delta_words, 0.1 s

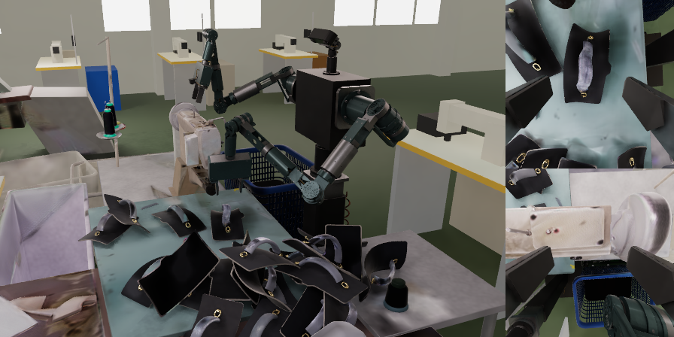R -252 434 2118, -27 96 -8, -30 -1 95, 80. L -89 677 1627, -6 93 35, 98 -2 21, 80. Camera 853, 0 34 94, 100 0 0

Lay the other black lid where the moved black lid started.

L left 2 up 6 near 2 tipaway 0 open 1
